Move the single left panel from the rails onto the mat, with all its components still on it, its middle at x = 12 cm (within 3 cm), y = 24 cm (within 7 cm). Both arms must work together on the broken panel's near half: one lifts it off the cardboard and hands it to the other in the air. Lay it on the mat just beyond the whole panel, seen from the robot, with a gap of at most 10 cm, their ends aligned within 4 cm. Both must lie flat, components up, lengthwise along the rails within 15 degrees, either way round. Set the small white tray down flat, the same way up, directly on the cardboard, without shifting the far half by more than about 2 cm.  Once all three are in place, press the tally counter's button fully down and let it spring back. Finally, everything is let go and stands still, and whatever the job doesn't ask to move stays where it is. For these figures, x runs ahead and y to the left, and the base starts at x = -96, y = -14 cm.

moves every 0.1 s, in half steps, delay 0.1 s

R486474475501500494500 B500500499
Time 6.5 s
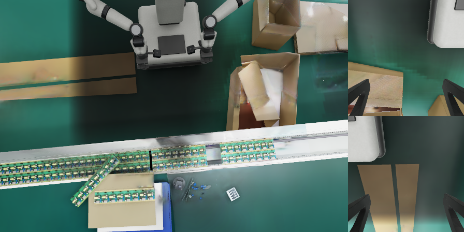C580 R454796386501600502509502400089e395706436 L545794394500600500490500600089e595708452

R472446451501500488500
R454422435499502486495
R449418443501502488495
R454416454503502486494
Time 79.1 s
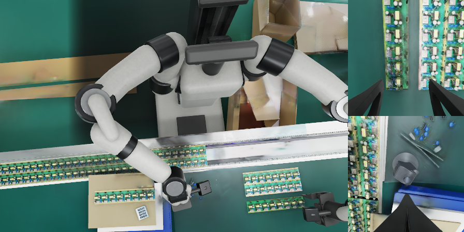C580 R503704216501600500523500403000e453617279 L625710201470595497491500600055e613632283

hold
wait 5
R504518500
R508532501
R508528503
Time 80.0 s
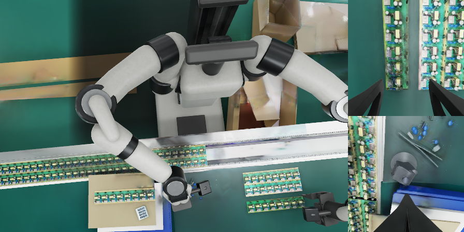C580 R504706215501600498523498403000e453617278 L625710201470595497491500600055e613632283

R502526504
R500522500
R500518502
R498516502
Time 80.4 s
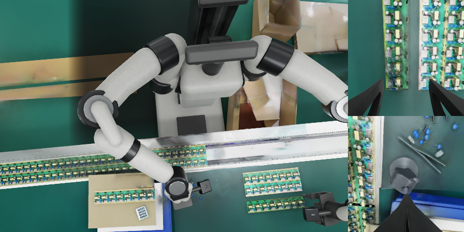C580 R504711216501600499524499403000e454619276 L625710201470595497491500600055e613632283

R498514498
R500516500
R498516500
R498514498
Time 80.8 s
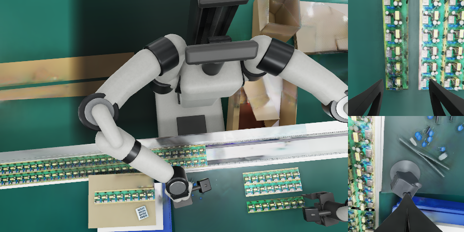C580 R505713216501600499524499403000e454620275 L625710201470595497491500600055e613632283

R498512500
R498512500
R498510500
R498510500
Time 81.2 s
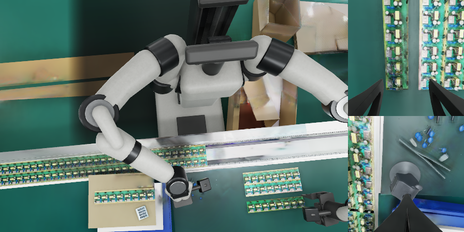C580 R505714216501600499524499403000e454620275 L625710201470595497491500600055e613632283

R498510502
R498510502
R498510502
R498510500
R498510500
R498510502
R498510502
R498510502
R498510502
R498510502
R498510502
R498510502
R498498502
R498486502
R498458502
R498434500
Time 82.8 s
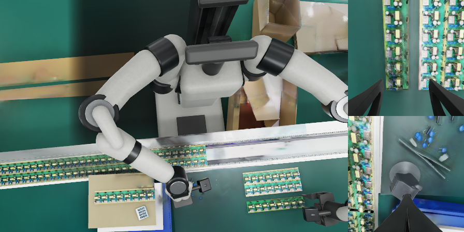C580 R504711217500600501524501403000e454618277 L625710201470595497491500600055e613632283

R496416496500502500522
R500412496500502498522
R502422496498500498540
R500434498498500498526
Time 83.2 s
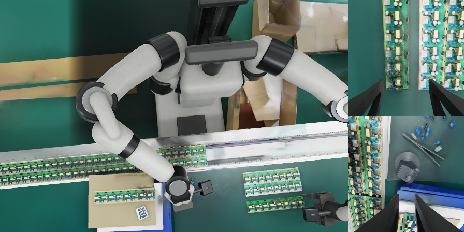C580 R504699216499600501523501403029e454615281 L625710201470595497491500600055e613632283

R500460498500500498516
R500478498
R500488498
R500490500
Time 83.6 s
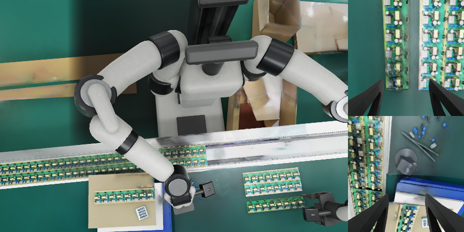C580 R504695217499600500524501403045e454613283 L625710201470595497491500600055e613632283

R500492500
R500492500
R500492498
R500494498
R500496500
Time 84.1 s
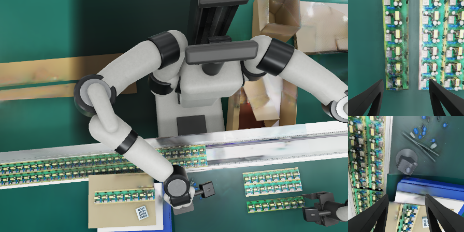C580 R504694216500600501523501403045e454613283 L625710201470595497491500600055e613632283

hold
hold
hold
hold
